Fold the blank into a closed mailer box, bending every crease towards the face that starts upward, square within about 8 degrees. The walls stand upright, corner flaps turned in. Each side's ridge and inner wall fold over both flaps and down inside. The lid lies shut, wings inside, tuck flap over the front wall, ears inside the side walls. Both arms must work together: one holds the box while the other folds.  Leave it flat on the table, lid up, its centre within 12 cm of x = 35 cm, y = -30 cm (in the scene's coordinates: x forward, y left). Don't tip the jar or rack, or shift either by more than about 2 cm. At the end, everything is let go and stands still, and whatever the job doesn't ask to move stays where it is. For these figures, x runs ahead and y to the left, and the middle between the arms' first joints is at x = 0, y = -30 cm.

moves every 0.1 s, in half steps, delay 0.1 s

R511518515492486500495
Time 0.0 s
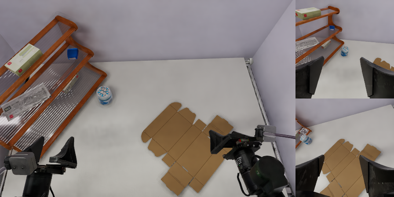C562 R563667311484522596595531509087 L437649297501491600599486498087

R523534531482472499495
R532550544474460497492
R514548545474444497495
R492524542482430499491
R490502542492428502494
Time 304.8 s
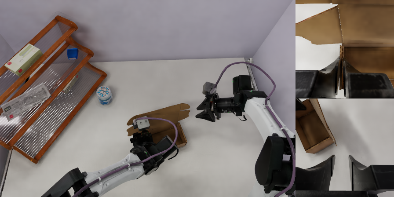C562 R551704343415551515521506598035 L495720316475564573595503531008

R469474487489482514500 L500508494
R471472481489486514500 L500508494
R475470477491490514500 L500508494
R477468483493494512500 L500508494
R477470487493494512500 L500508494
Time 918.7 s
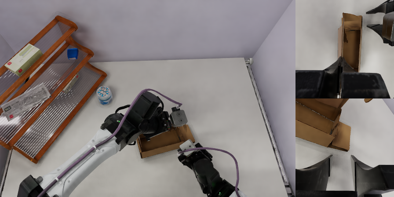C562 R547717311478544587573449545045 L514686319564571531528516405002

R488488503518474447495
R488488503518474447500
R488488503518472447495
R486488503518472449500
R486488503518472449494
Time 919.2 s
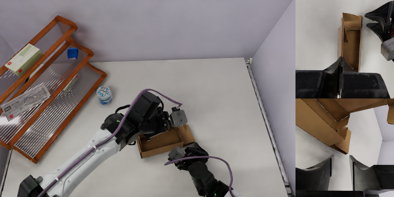C562 R545717311478543587547427548038 L514686319564571531528516405002

R486488503518472449500
R486490501518472447495
R488490501518474447500
R486490499518472447495
R486490499518472449500
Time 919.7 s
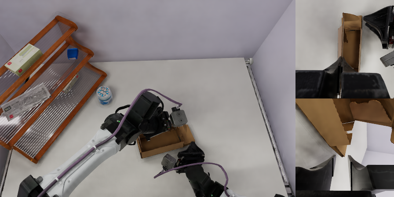C562 R543716311477542588516413546031 L514686319564571531528516405002

R488490499516480463500
R490490502511486474500
R492490502507492486500
R492492500504494492500
R492492500504496496500
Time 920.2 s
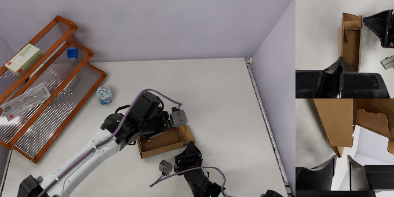C562 R543716311476542588496409542028 L514686319564571531528516405002

R492494500504496496500
R494494500
R496498500
hold
hold
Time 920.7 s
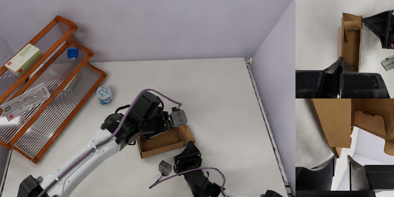C562 R542715311475540588494409540028 L514686319564571531528516405002

hold
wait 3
R498504502
R498506504
R498508508
R496506510
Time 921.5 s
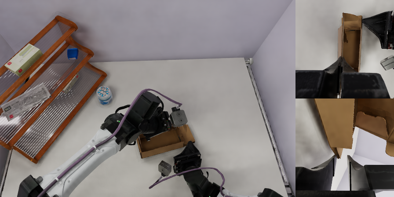C562 R542716311476541588493409541028 L514686319564571531528516405002

R495504512500500502495
R493502514500500504495
R493498514
R491494514
R491490512502500506500
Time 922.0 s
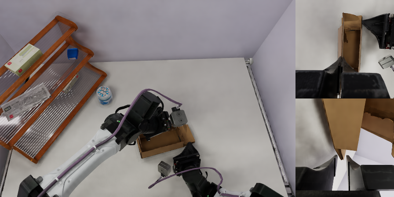C562 R542719311476542587492409542024 L514686319564571531528516405002

R491488512504500506500
R491490512
R493490512
R494492510
R492490508
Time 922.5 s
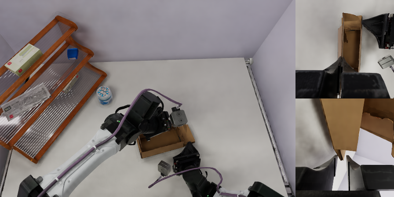C562 R542719312476541588493409541024 L514686319564571531528516405002

R492492506
R492492506
R496496504
hold
hold
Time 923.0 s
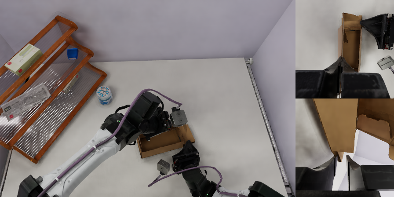C562 R541718313475540588494409540024 L514686319564571531528516405002

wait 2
R500500502
R500500504
R500500508
R498500508
R498502508
R496504508
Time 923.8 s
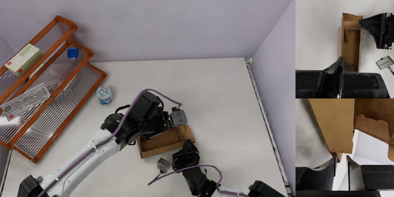C562 R541717314475540588495408540024 L514686319564571531528516405002

R498506508
R498506508
R496504508
R496502508
R496502508
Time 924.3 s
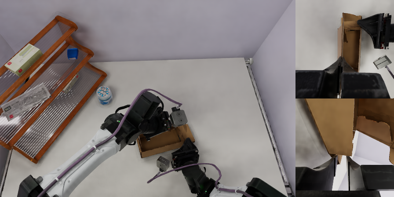C562 R540718316475540588494409540024 L514686319564571531528516405002

R496502508
R496502506
R496502504
hold
hold
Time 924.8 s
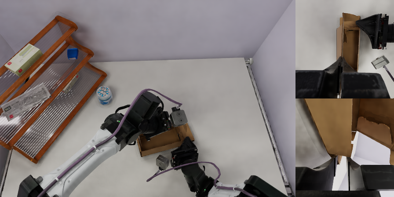C562 R540718317475540588494409540024 L514686319564571531528516405002

hold
R500502498
R502502496
R502502494
R504504492
R504506492
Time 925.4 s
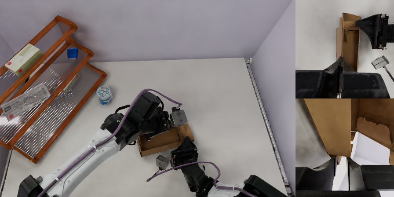C562 R540718317475540588495409540024 L514686319564571531528516405002

R506506492
R506510492
R506512492
R508512492
R508510492
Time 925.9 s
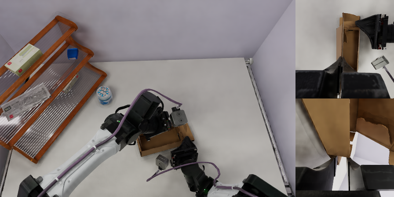C562 R540718317475539588495408539024 L514686319564571531528516405002

R508506492
R508508492
R508508490
R508508490
R508508490
R508508492
R506504494
